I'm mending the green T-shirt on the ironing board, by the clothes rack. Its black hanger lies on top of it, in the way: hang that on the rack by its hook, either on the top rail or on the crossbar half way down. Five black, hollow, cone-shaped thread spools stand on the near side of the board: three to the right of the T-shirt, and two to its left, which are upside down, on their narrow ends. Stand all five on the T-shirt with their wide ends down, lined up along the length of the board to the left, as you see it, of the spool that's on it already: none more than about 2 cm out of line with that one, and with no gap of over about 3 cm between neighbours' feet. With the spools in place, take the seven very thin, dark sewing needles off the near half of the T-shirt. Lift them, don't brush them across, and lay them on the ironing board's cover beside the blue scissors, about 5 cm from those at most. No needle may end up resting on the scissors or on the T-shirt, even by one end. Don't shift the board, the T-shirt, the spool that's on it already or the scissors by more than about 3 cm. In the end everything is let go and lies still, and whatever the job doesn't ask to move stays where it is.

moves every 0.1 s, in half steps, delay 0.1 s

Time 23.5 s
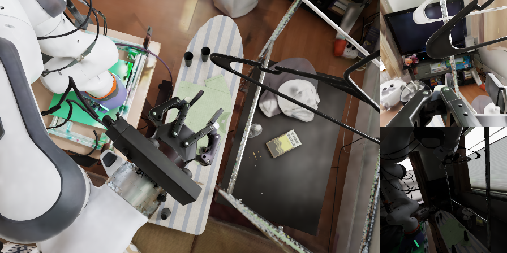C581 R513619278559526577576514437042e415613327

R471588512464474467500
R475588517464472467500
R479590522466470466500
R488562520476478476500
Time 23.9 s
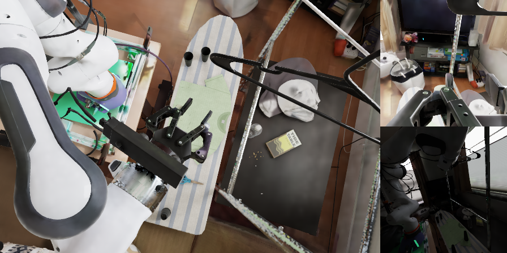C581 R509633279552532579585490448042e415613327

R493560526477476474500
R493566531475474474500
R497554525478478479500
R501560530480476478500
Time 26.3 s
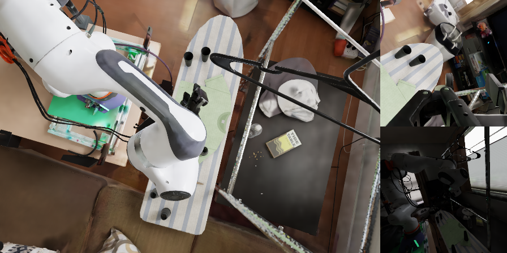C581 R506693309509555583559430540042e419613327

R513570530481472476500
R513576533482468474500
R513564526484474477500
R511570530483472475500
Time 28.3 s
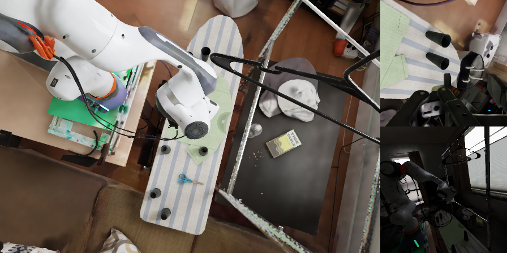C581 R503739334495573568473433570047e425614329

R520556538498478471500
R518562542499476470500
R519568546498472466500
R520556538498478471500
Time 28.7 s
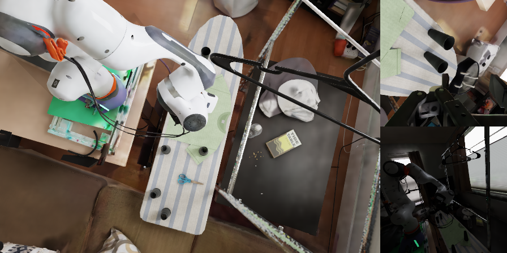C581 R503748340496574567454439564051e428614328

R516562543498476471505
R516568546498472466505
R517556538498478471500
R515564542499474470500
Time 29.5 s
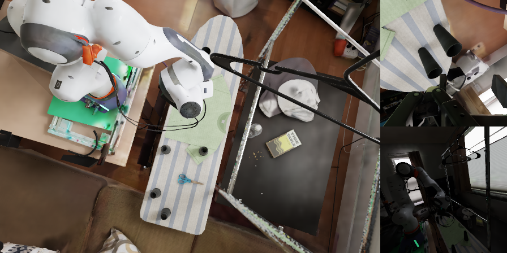C581 R502765352497575566424456547056e441617325

R516562536496478472500
R512568541496474472506
R513574546497472470506
R518562536497478474500
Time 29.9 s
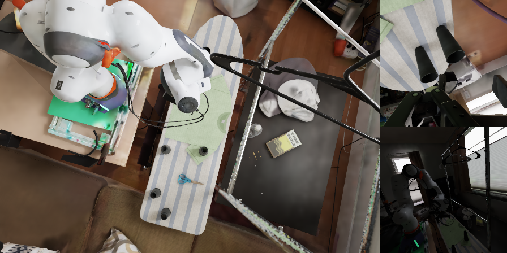C581 R500775358499576565411469534062e450621324

R521570542498474471500
R523574543498472468500
R525566539498478471500
R524566537496480475505
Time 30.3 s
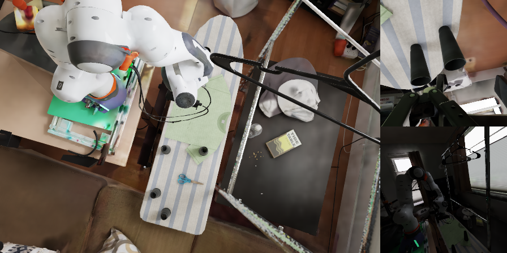C581 R499782363500576565405480523062e457624323

R523562533497480477505
R523556530497482480500
R524550527496486482500
R523544523496488485500
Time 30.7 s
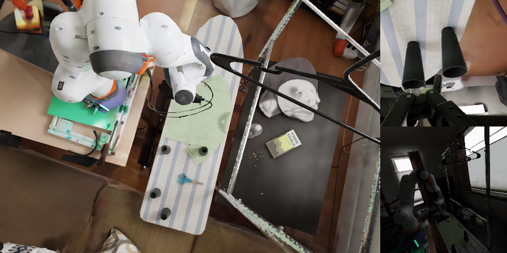C581 R499788367501575566401490513067e464629321

R522540518495490487500
R524534517496492488500e539582342
R522532516497494487500e528630257
R525528513502496486500e523640251
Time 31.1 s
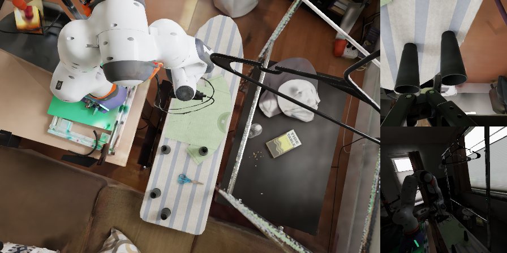C581 R498793369498579561400493505067e468635312

R532522518509500485500e516644271
R539514523513504487500e509626323
R530514522511506494500
R518514519506504498500
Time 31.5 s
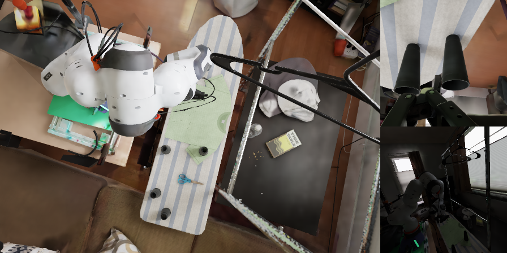C581 R500795370502577564400499504067e469647290

R515512516
R517508512
R518508506
R514508502
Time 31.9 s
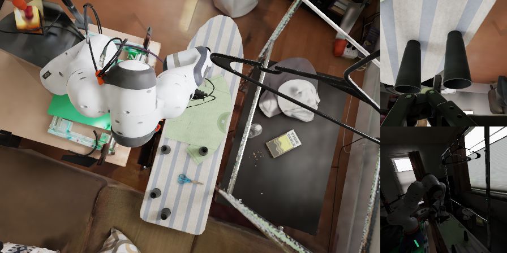C581 R501795371503576565400500504067e469652285

R508508501
R501508502
R498506501
R497506500
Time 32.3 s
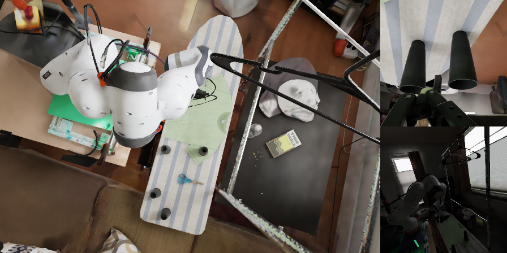C581 R502796372503576565400500505067e470653284

R498504497
R499502496
hold
hold
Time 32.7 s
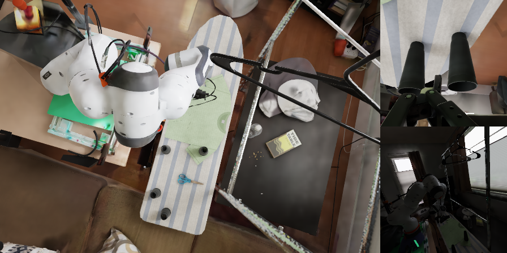C581 R502796372503576564400500505067e471654285

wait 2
R500512513500496500500
R501526524500492500500
R502548542500488500500
R504566558500486500500e559590507
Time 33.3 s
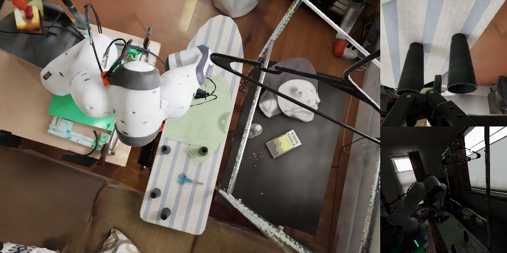C581 R502798373501577564400500502067e473656286

R504560550500488500500e547586499
R504556548501492502500
R502552542503494500500
R505544532
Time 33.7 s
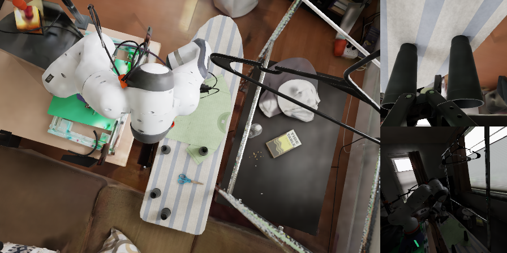C581 R502807381496577564400500494067e480666288

R505536526
R506530523
R504528522
R504520515502502499490e505540486
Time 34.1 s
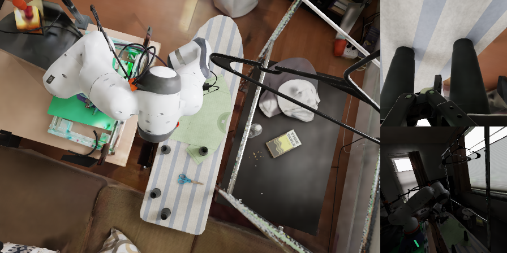C581 R502811384496577564400499494067e483671289

R502514509502500499490e502532486
R501508504500502500494
R498504501
hold
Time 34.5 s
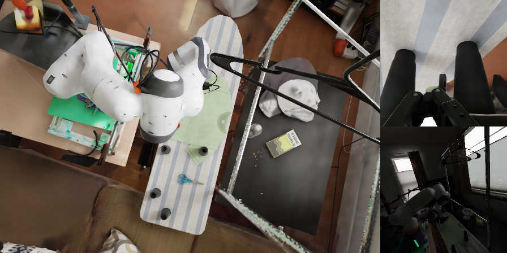C581 R503813385496577564400500494058e484674288

R496498501
R496498501
R496496501
R496496501
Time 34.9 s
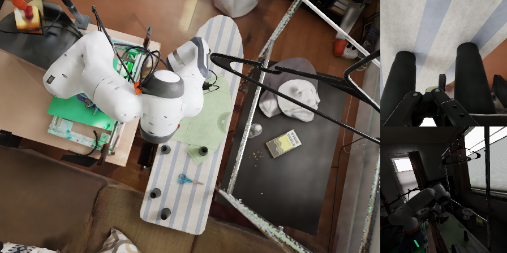C581 R503813385496577564400500494058e484675288

R496496501
R498494501502500499460
R501494502502500499460
R503496500502500499460
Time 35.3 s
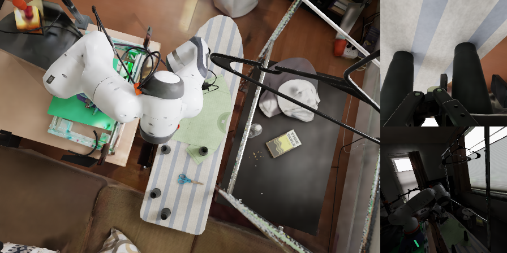C581 R502813385496577564400500494045e483675288

R502498499502500499460
R500500500500500500460
R498500501500500500461
R500500503500498500461
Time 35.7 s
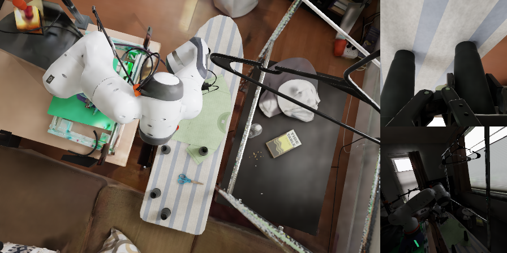C581 R502812385496577564400500495039e483675287

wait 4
R500486500493500501490
R500470500486502501490
R504456489474502503490
R504448476464504506490
R510452461458504505490
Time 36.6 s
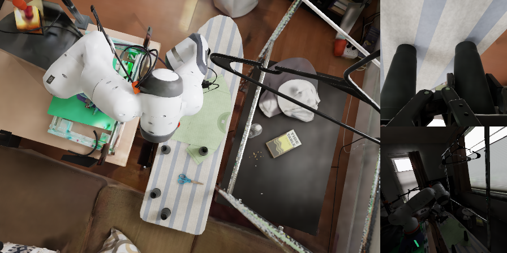C581 R503809386497580560400499496039e484669293

R516456452454504503490e483344656
R522468440457504503490
R521476433460506504490
R525484425460506504490
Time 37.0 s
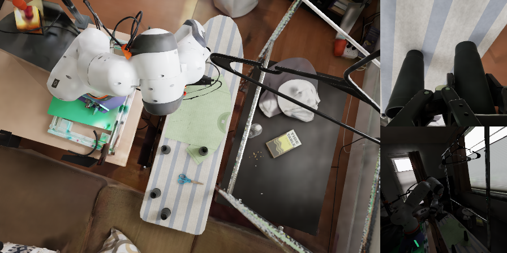C581 R505806380496590543400497498039e483653312

R529486421460506504490
R535486424460508504490
R541482432461508502490
R547480440463508501490
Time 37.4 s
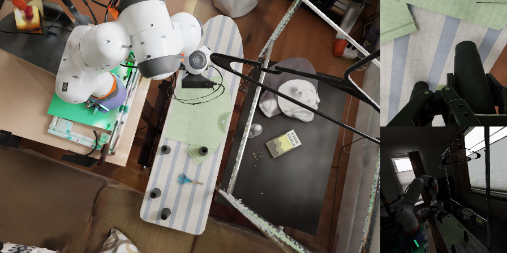C581 R508807368495597523400495501039e479644333

R545484444463508501490
R544488443463510501490
R542494444461510502490
R544498443460512504490
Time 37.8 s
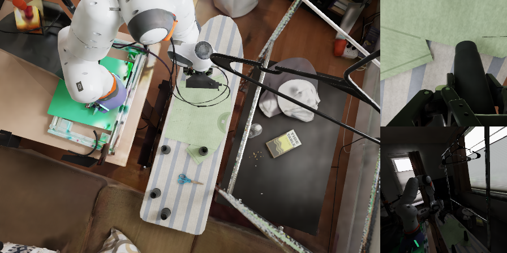C581 R513806358495600504400495504039e472641352

R547504443457512503490
R550512443451512503490
R553522441448510502490
R555528444446510502490
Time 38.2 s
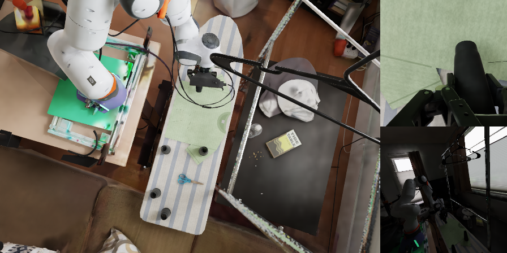C581 R517806350492598483401493510039e467645368

R558532444444510500490
R562534446442510500490
R563534448442510500490
R564532452442508500490e489636587
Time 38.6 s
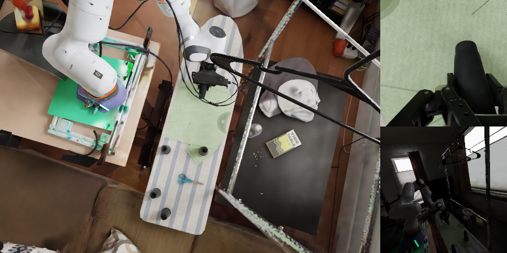C581 R522810342488590458401494516039e463657383

R564532455443508499490
R554524468458506498490
R550520473463506498490
R544516475466504499490
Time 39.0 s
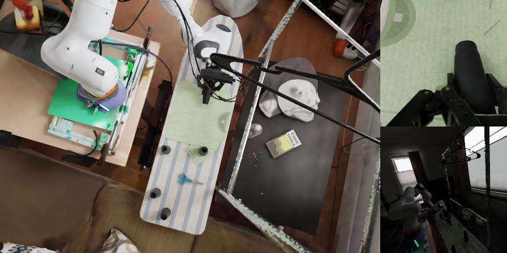C581 R527814337485579440402496519039e462672392

R538510483473504498490
R531512491480502498490
R525514496486502495490
R520514500489502496490
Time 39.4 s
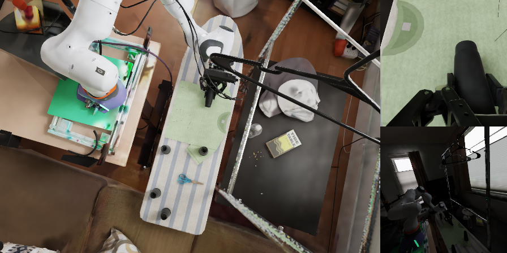C581 R530817334484573433402498520039e463680394

R517508502490502497490
R515508503493502498490
R514510505493502498490
R512514506496504498490
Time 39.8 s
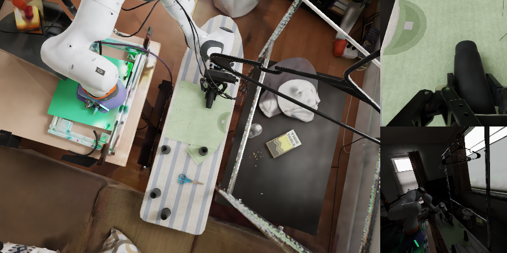C581 R530819333485571431402499520039e463683395

R511512507
R511508507
R508506507
R506504508
